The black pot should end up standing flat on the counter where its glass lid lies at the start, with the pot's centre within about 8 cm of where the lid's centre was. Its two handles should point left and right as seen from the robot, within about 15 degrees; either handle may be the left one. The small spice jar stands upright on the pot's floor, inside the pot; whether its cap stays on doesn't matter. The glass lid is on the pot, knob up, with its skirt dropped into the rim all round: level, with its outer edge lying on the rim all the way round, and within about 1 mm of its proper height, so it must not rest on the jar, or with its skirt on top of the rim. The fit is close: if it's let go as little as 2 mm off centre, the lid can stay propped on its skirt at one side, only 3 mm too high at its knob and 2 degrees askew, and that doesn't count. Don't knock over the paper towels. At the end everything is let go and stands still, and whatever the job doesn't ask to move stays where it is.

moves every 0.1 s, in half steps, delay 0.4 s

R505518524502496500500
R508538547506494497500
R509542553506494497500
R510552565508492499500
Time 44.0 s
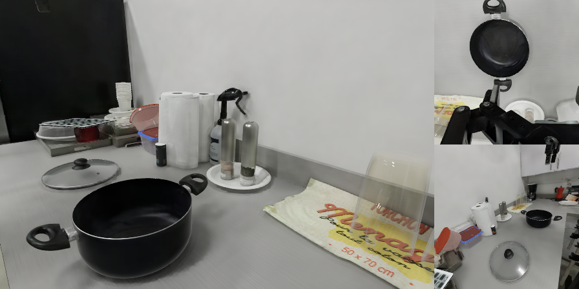C518 R420478382519598497439514578084e325414298

R511556573510492499500
R512560581510492499500
R508548565508494501500
R509550569510494501495
R510552575512494498495
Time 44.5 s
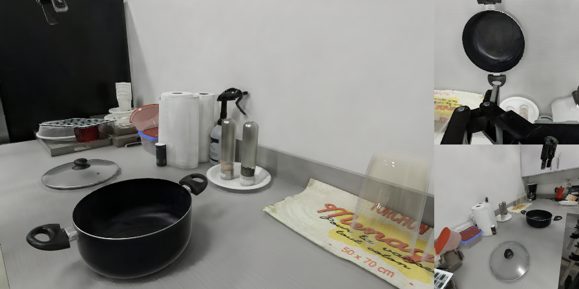C518 R422486391521598501435513575084e328413301

R511558583512494498495
R507548568508496501500
R507550570508496501500
R511550573510494501500
R513554583512492498500
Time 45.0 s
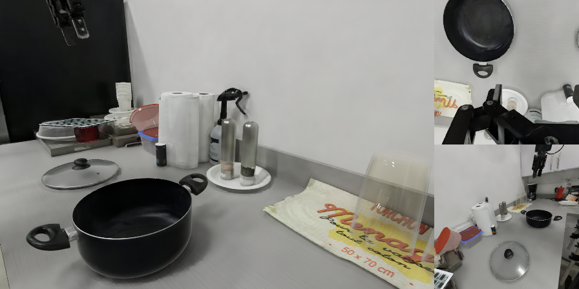C518 R424496403523597507431511572079e335412307

R511546569510494499500
R511548571510494499500
R514550575510494499500
R517554583510494499500
R515544571508494499500
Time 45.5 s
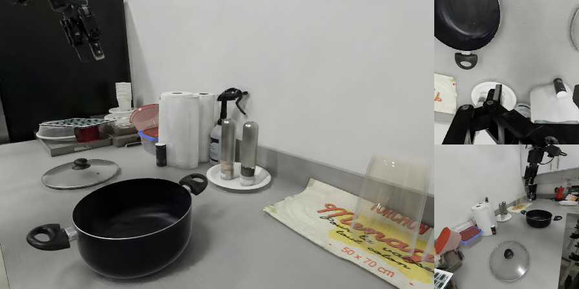C518 R426505413523596513428508569079e341411313

R518546574508494497495
R522546580508494497495
R524552590510492497500
R520542576508494497500
R520546578508494497500
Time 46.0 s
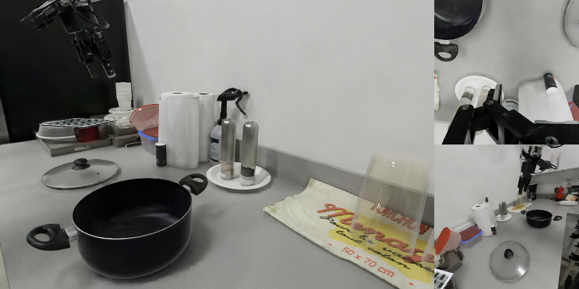C518 R427514424523596519425505566078e349412321

R523548582508494497500
R522554590510492497500
R520544578508494497500
R520548580510494497500
R523550584510494497500
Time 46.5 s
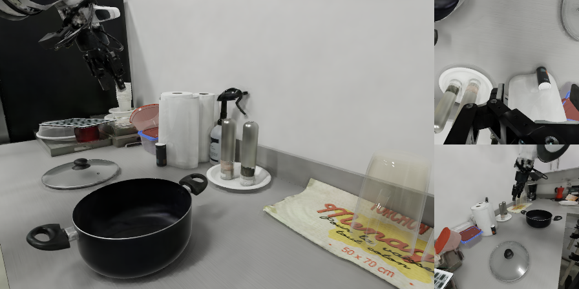C518 R429524436523594525421503562074e358415330

R524556590512492496500
R522546574510494497500
R524552576510494497495
R528554577509494495495
R529560585509492495500
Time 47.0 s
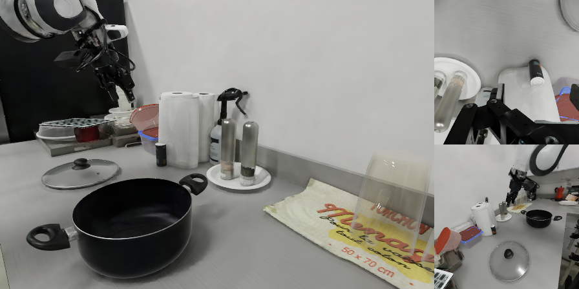C518 R431533448523592531418501557074e366420339

R526550573508494497500
R528556573508496497500
R530558577506498497500
R533566580505498495500
R527552571505498495500
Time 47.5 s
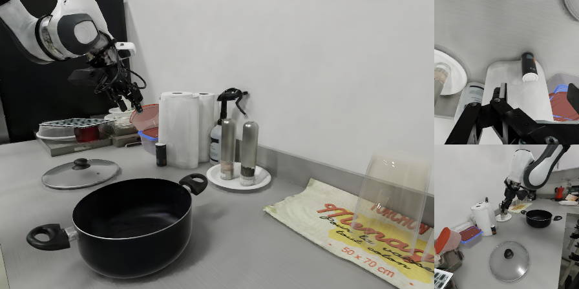C518 R433544458522591536415500553068e374427349

R529560569
R531560567
R533558564
R530554561
R527540551
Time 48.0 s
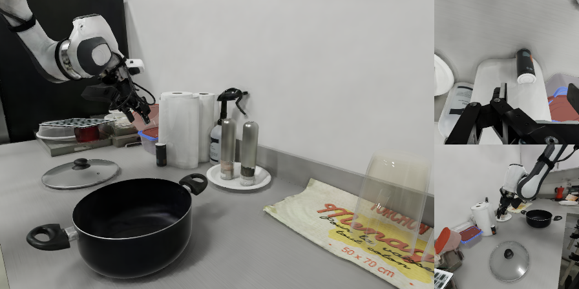C518 R435555467522590538414499552068e380437358

R524534543
R523526537
R522524533
R520520530
R518518528
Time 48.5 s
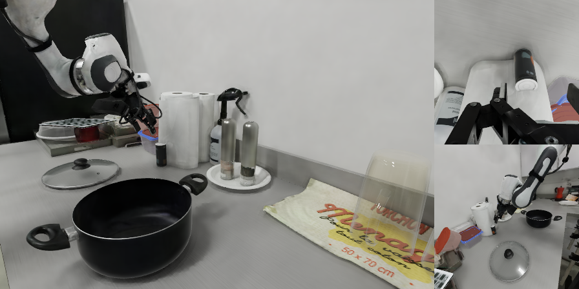C518 R438564474522590538414499552068e383445364

R517518526
R517516526
R517516526
R515510524
R515506520
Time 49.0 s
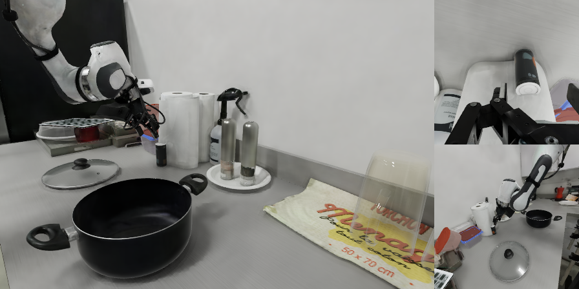C518 R439568476522590538414499552068e384449367

R512502519
R512500517
R512498517
R510498515
R510500513
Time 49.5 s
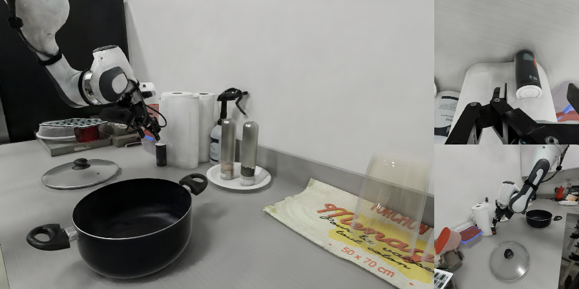C518 R440570477522590538414499552068e385451368

R505502509
R503502506
hold
hold
hold
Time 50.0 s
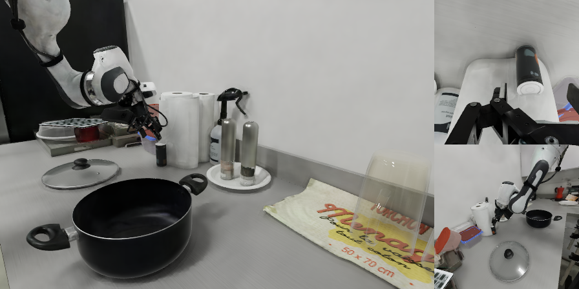C518 R441569479523589539415500552068e385452368

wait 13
R507522511498498502500
R513546525498496502500
R519562536498492502500
R524574543500490500500
R526572545500490500500
R526564543500490500500
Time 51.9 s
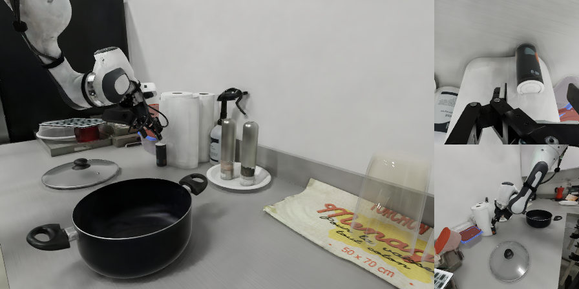C518 R442572480523589539415500552068e386456370

R523552539500490500500
R523542535500492500500
R520530528500494500500
R515522522500494502500
R510514517498494502500
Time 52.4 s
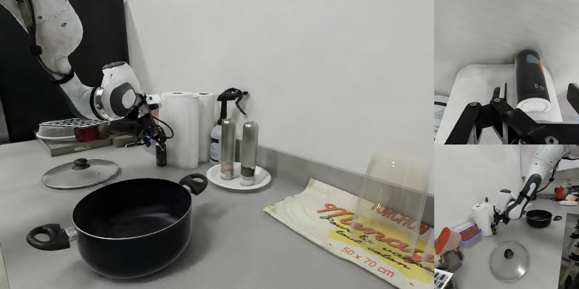C518 R444582484522589540413500549068e388464373

R510510513
R507508511498496500460
R507508509498496500460
R505508507498496500460
R503508506498496500460
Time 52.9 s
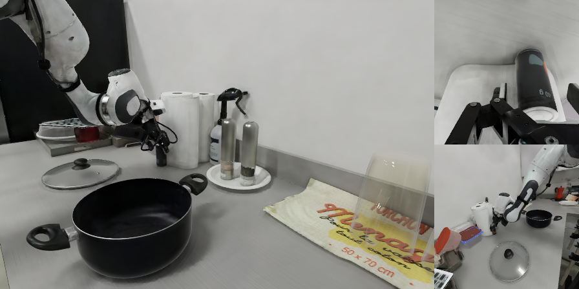C518 R445585487522589540412500548068e390470374

R503506506498496502460
R502506504500498502460
R502506502500498502460
R500506500500500500460
R498506498
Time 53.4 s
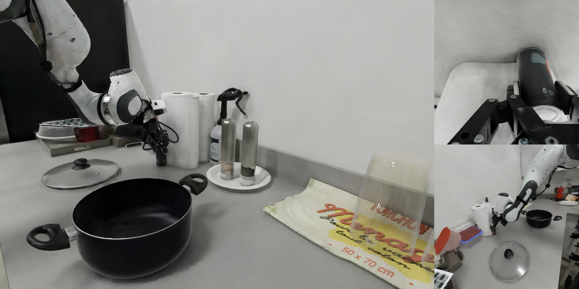C518 R446585488521589540412500547041e390471374

R498506496
R498506496
R498506496
R490476483
R482448470
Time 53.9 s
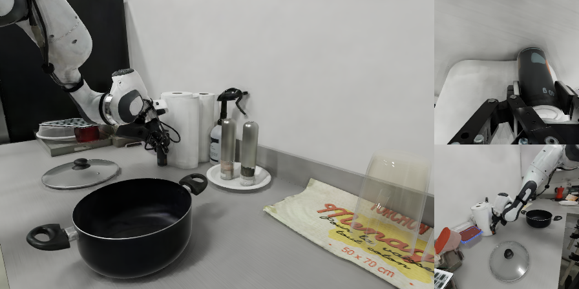C518 R447585489521589541411500546041e390470374

R474406451
R466366436
R467340414
R471368419
R467374403
R467390381
R470392363501506504490
R475414384
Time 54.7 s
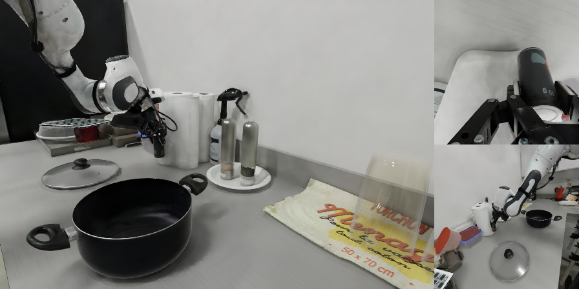C518 R444568482522589540411501545041e388456367

R479428386500506502490
R480442390502506500490
R481450387502508500490
R482458410502506500490
R488462405502508500490
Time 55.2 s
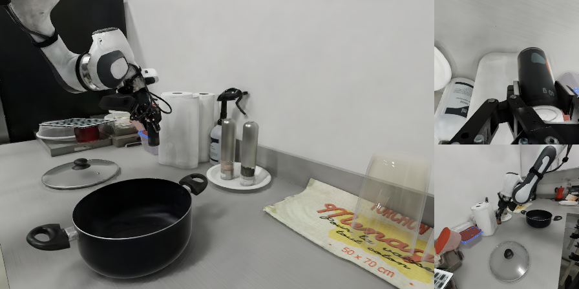C518 R444556467522590539412500548041e386441357

R493464402504508499490
R496466392504510499490
R494468410504506499490
R494468408504506499490
R494470404504508499490
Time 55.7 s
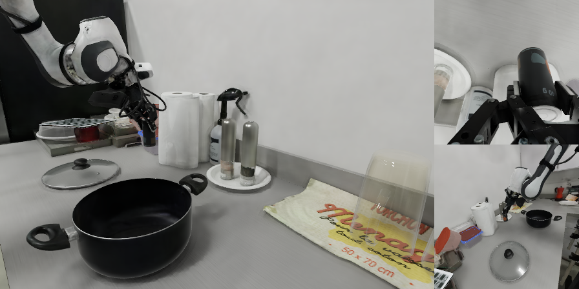C518 R444554453523590537415500552041e383433349

R496472394504510498490
R493472412502508498490
R492472410502508498490
R494472406504508498490
R499472395504508498490
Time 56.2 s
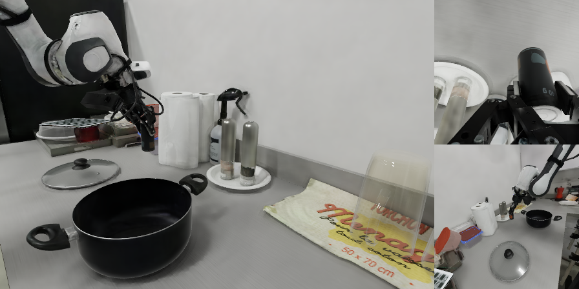C518 R448553438524590537417499556041e382428342

R495474412501506496490
R496474408501508496490
R494474406501508496490
R497474398501510496490
R495476414501508496490
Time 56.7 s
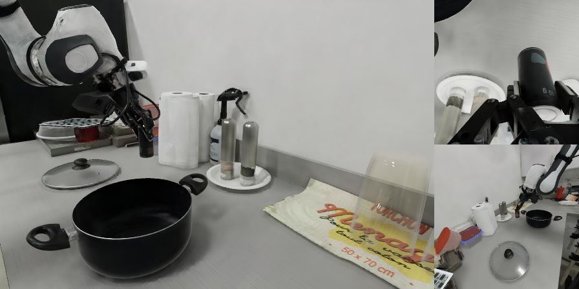C518 R451553422526590535420499560041e381424334

R496478410501508496490
R496478406501508496490
R498480393501510496490
R497482412499508494490
R496484408499508494490
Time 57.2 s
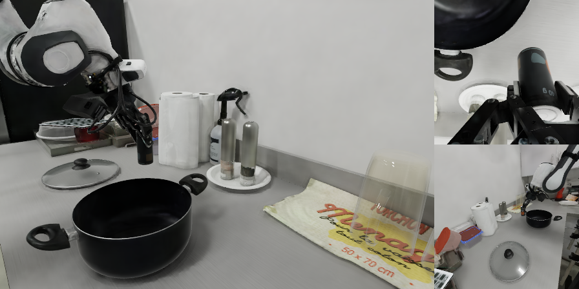C518 R453552410527590535423498564041e380422328

R494486406497508494490
R496488394497510494490
R496490410497508494490
R496506408495508495490
R494520408495508495490
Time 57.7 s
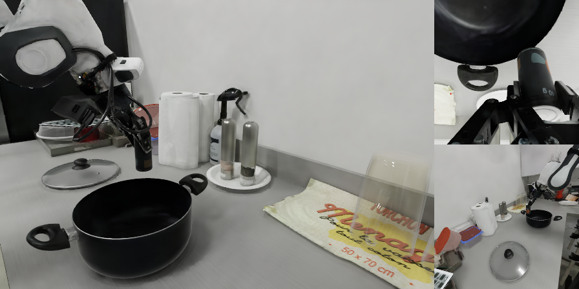C518 R455550396528589535426497567041e379420320

R493530402495508495490
R493552414496506497490
R493570428
R489586449
R487566474
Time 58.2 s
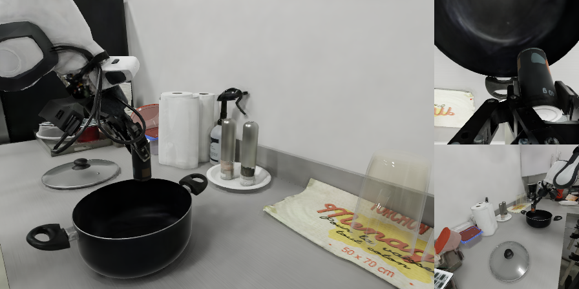C518 R459553379531589533431498572041e380420314

R486570488
R491570493
R497570494
R500562498
R504554498
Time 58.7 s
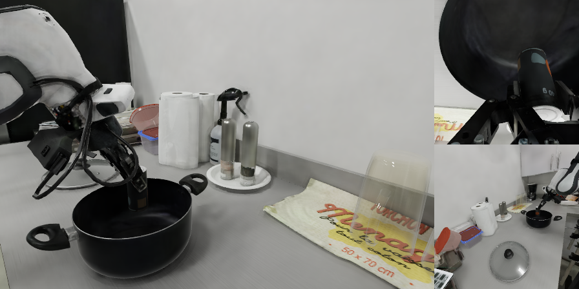C518 R458567372530590531431498572041e388425315

R508542497501502494490
R507532495501502494490
R507524495501502494490
R505516495501502494490
R505506495499502494490
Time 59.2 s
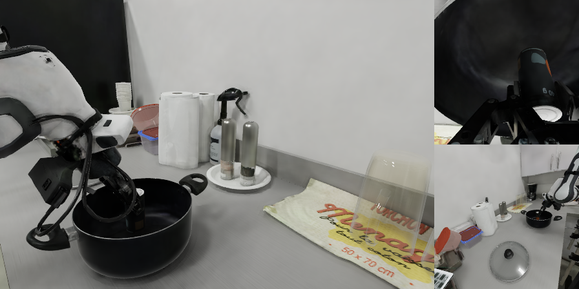C518 R457579372530590531431498572041e397432318

R505504495499502494490
R506504497499502494490
R506504497499500494490
R505506495501500494490
R503502494
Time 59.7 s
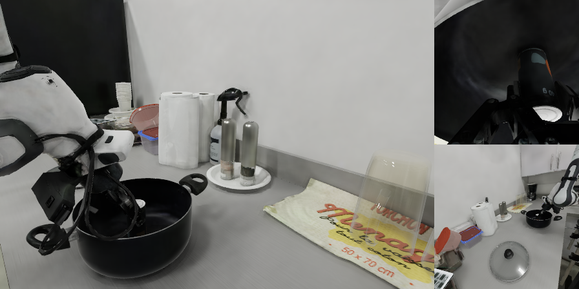C518 R457583372530590532431498572041e401436319

R501502492
R499502492
R499502492
R499502492
R499502492
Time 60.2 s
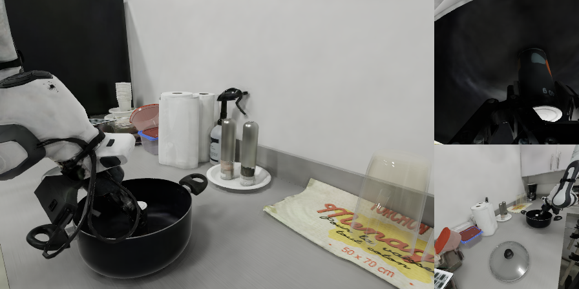C518 R458584372531589532431498572041e403438320

R497502492
R495500493
R495502493
R495502495
R493500495
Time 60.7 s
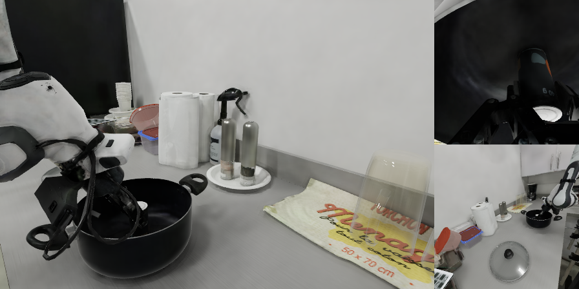C518 R458584372532589532431499572041e403438320

R493500495
R496500499
R498500502
R498500502498500500525
R498500502498502500525
R498500502498502500525
R500496502500502500518
R503490506500500500509
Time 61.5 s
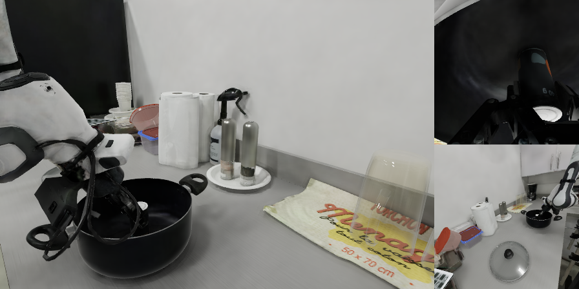C518 R458584372533589532431499572041e403439320

R507486505
R507486505
R505488505
R501488504
R498490502
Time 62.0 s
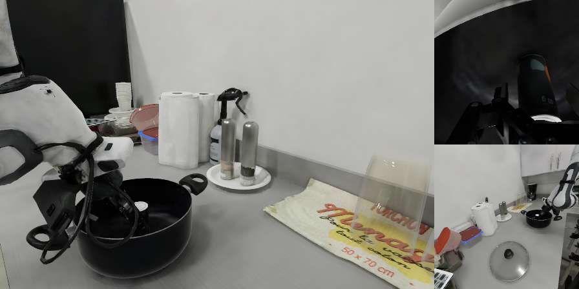C518 R458586371532589531431499572066e404439321

R496492501
R494496499
R494466497500500502507
R491432495500500502507
R486392498500502502514
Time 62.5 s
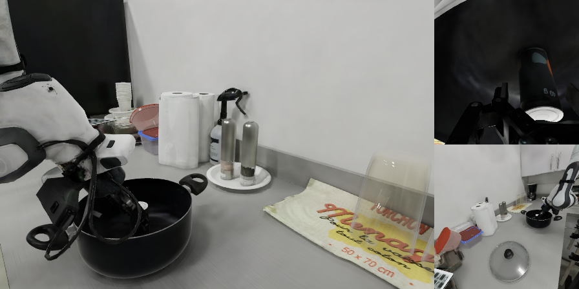C518 R459584372533589532431500572066e402437321

R477362497500502500509
R455380514496502502509
R435412527493502505500
R423442542491502507500
R440468534495502507500
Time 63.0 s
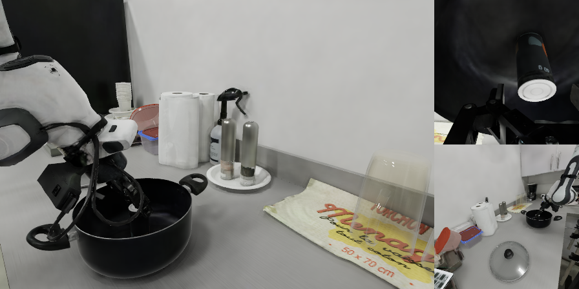C518 R460573375533589533431499572082e395431320

R443484542495504507500
R445498543495504507500
R439504556493504509500
R452502547495504507500
R454500550495504507500
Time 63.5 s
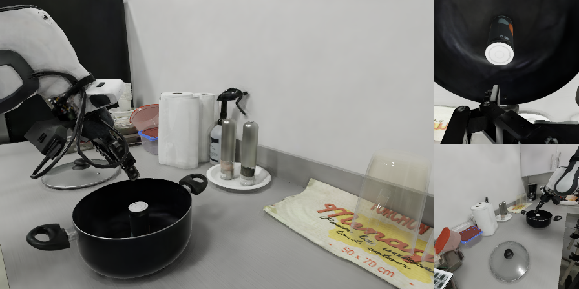C518 R449561382529591529430500571083e378420323

R456500552495504507500
R451502561493504507500
R464502551495504505500
R463504553495504507500
R463506555493504507500
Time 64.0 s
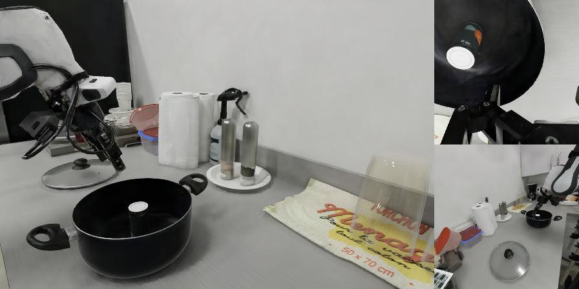C518 R437561393524594525430500571083e369418332

R460508562491504507500
R474508550493504505500
R472510552492502503500
R471514554490502503500
R466516561488502504500
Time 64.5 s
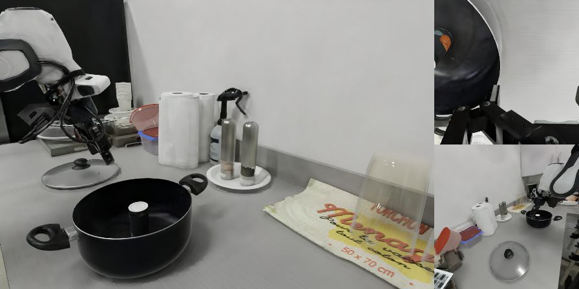C518 R426561405519596521430498572083e363418337

R478518551490504503500
R479520555490504503500
R477522557488504504500
R468522567488502504500
R479520557490502501500
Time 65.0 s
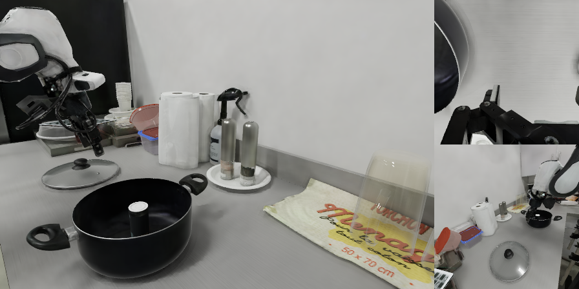C518 R415560415514597518430497572083e359418341

R475522560490502501500
R474524562488502502500
R465524571488502504500
R477522559490502501500
R476524562490504501500
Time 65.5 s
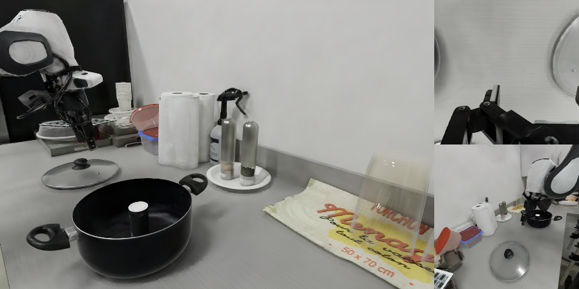C518 R407561424510598514431497572083e357420345

R474526564488504502500
R465526573488504504500
R476524562490504501500
R474530566490504503500
R472534568490506503500
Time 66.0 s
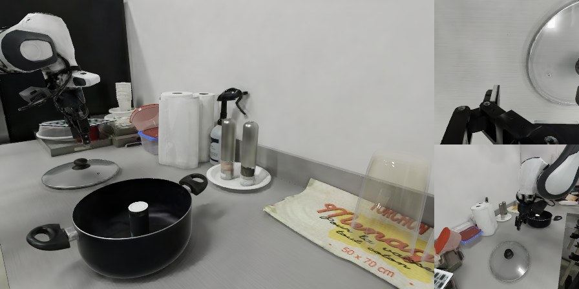C518 R398561435506599509430497571083e355422350

R466536577491506505500
R476534564492506503500
R476544564492504501500
R480552561492504501500
R479554559494506501500
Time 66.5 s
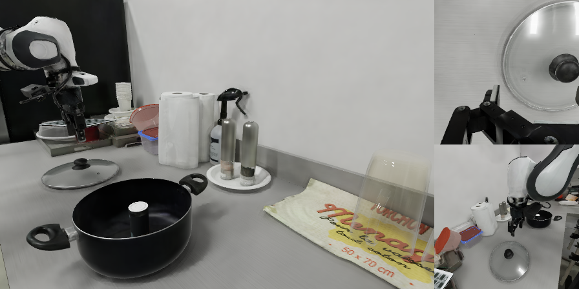C518 R387562447501600504430498571083e353426357

R483554557494506501500
R493548543496506499500
R504548532496506497500
R511548523496506497500
R514548518498506496500
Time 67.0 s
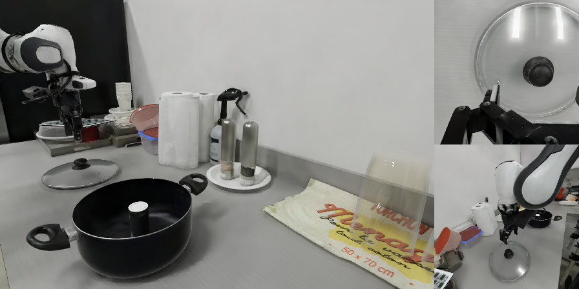C518 R379567456498600502430498571083e352431364

R514546516498504498500
R514544516
R514542516
R514542516
R516540516
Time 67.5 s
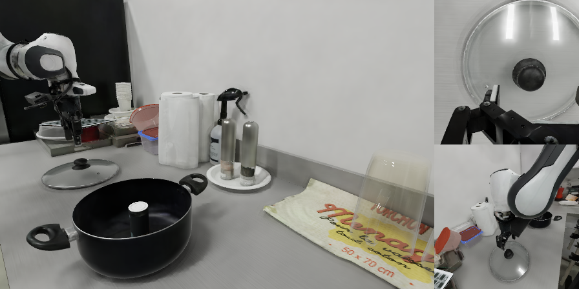C518 R378571458498600500430499571083e352435368

R518534516501504496500
R520530516501504496500
R520526514501506496500
R520524514501506496500
R520524514501506496500
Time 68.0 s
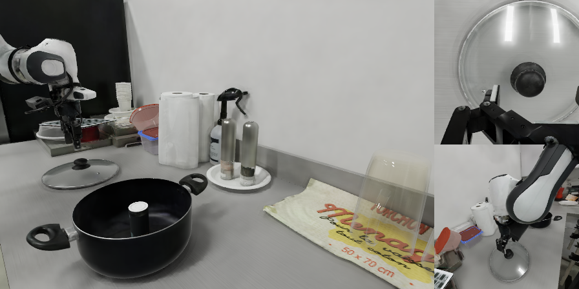C518 R377575458498600499430499571083e352437370

R520524514501504496500
R519522510
R517516506
R513508504
R506500501
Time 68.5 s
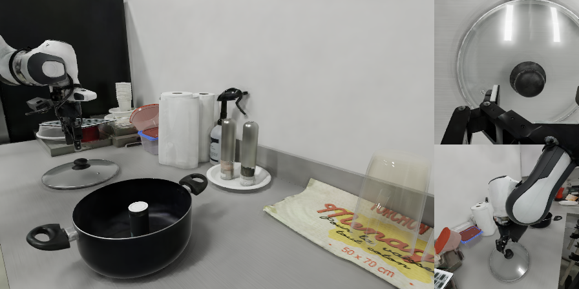C518 R377576459498600500431499572083e352438371

R502494500
R502494498
R499494496
R499496496
R499496496
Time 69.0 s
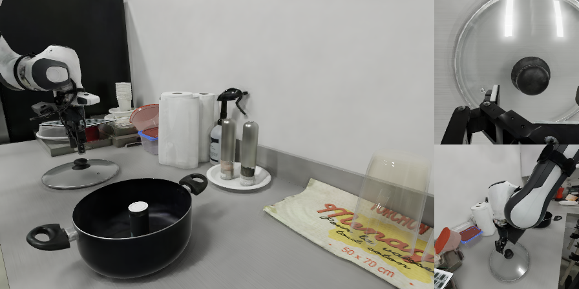C518 R379578461499600500432499573083e353440373

R499496496
R498496496
R498496496
R498496496
R498496496
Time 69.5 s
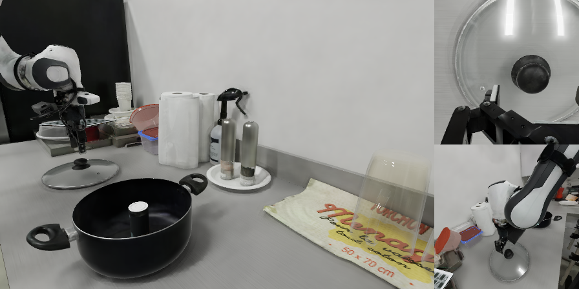C518 R380578461500600500431500573083e353440373

R497496494
R497498494
R497498494
R497500494
R497500494
R498518498
R498538502
R499548506
R499558510
R500558516
R501554520
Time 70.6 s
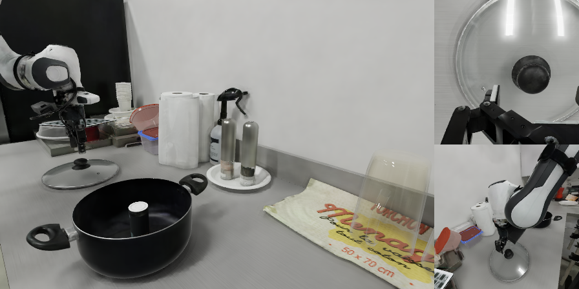C518 R379578460500600500431500573083e353440373

R501542524
R501534526
R504524528
R504520528
R504518528506502501460
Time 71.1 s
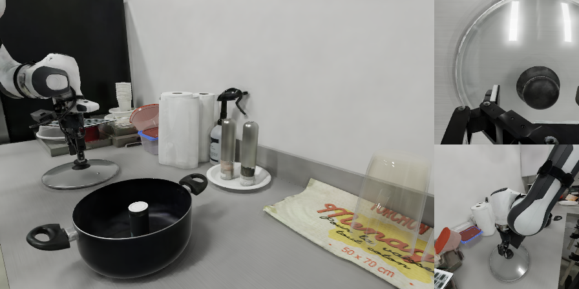C518 R379585458500600498431502572083e353443375

R504518528506502501460
R503518526504502501460
R503516522504502501460
R502512516502500502460
R501508510502500502460
